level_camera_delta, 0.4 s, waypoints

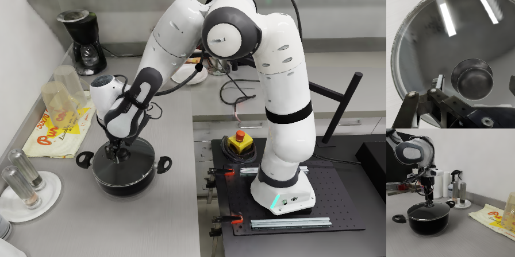R -273 784 668, 1 100 0, -31 0 -95, 88. Camera 929, 0 70 72, 100 0 0

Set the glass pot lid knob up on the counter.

R501499503501500500499
